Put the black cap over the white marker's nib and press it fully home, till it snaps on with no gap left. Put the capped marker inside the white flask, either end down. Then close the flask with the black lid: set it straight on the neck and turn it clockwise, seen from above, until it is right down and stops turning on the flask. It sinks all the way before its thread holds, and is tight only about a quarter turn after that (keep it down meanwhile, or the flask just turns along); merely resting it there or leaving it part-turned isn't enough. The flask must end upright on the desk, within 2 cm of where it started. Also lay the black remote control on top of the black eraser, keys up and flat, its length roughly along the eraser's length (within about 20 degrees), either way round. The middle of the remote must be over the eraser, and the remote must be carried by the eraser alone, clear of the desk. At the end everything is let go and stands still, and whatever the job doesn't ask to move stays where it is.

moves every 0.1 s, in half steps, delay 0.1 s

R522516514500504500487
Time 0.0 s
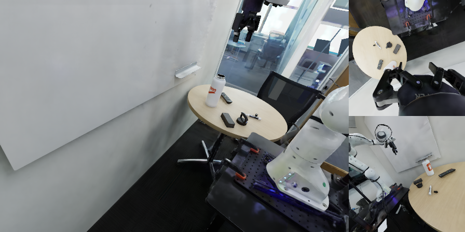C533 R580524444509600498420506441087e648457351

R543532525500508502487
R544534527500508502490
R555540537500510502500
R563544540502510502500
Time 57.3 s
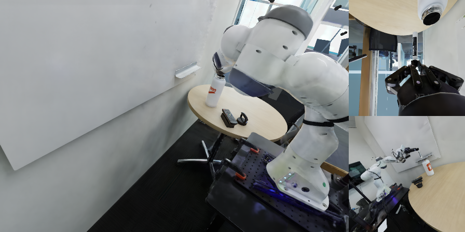C533 R609549516550539577416500554017e561515355

R462508524
R475510520
R485512518
R491510519
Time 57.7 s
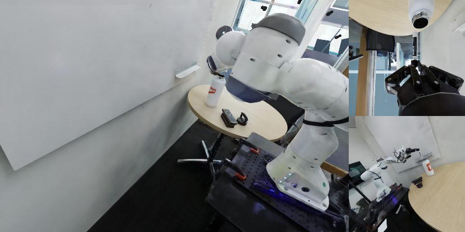C533 R601551518549539578415501553017e560519355

R495510519
R497508520
R497508518
R495508517
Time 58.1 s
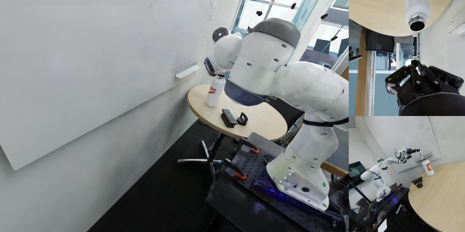C533 R599553519550539578415501553017e560522355

R500504516
R504500515
R508498513
R510498514
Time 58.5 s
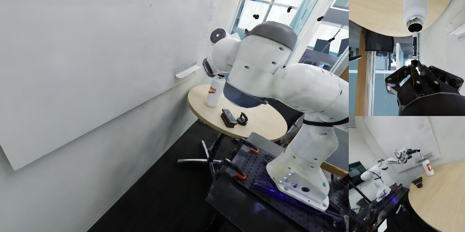C533 R598554519550538578416501553017e560523356

R510498512
R507498509
R501498504
hold
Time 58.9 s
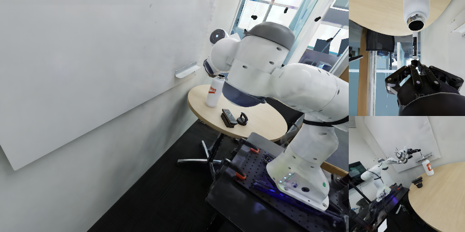C533 R599553521551537577417501555017e560523357

R496498497
R496500497
hold
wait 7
R503500496
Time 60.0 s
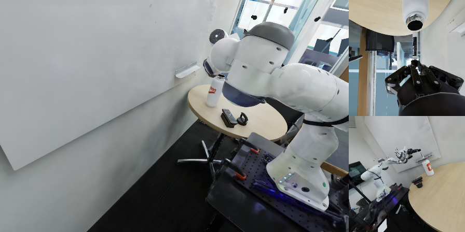C533 R599553521551537578416501555017e560523357

R503500496
R505500497
R505500497
R502498498
R502498498
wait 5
R498526502
R497554504
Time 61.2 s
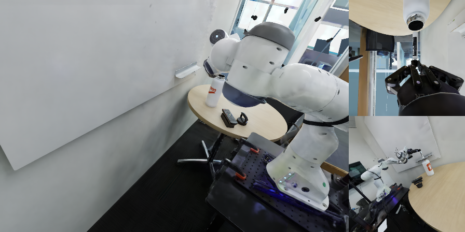C533 R599554521551537578416501555017e559524357

R497582504
R501594508
R504578511
R508568513
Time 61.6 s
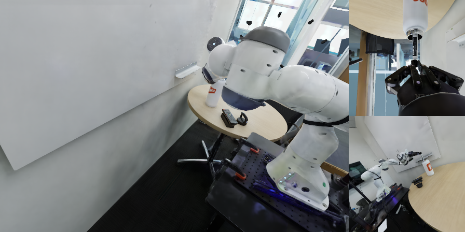C533 R598566520551538577416502554017e559527357

R508558513e497532522
R504546515e499520520
R502542512
R502536512
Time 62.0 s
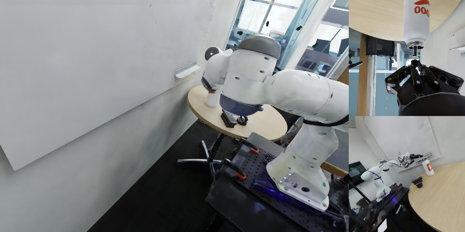C533 R599574520551537578416501555017e558532358

R500534512
R500526512
R500522512
R500522514
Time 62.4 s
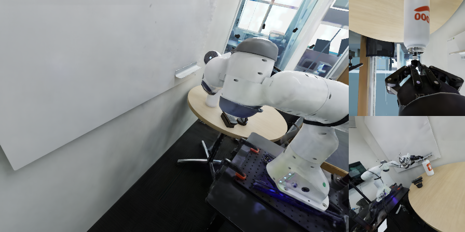C533 R599578519551537578416501555017e558533358

R500524514
R500526514e501504520
R502526514e501502520
R502522514
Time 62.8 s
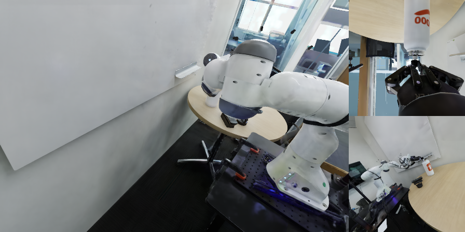C533 R599580519551536578416501555017e558534359

R502516514
R502510514
R500508514
R500508512
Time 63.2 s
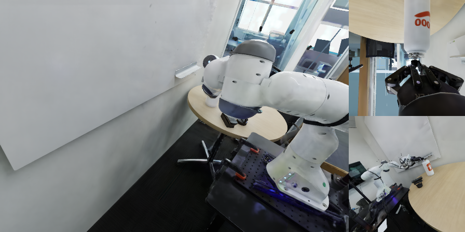C533 R599581519551536578416501555017e558534359

R500508512
R500506512
R498504510
R497502508
R497502504
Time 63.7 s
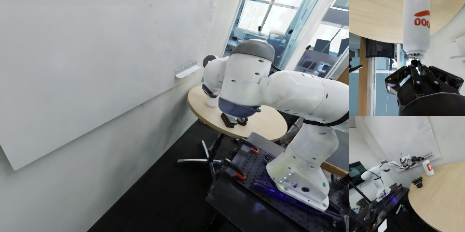C533 R599582521551537578416501555017e558535361

hold
hold
hold
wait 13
R501500496500498500527
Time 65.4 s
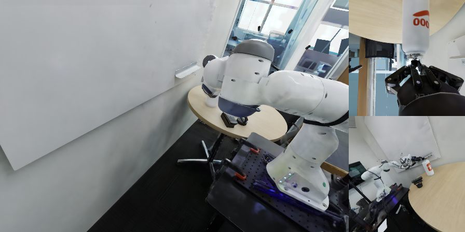C533 R599582521551537578416500555017e558535361

R501500496500498500527
R501500496500498500527
R501500496500498500517
R498500498500498500508
